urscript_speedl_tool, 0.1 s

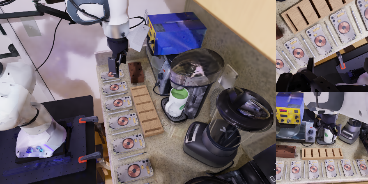R -74 461 534, 0 100 1, -27 1 -96, 84. Camera 749, 0 75 66, 100 0 0

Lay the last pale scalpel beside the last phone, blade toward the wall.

halt
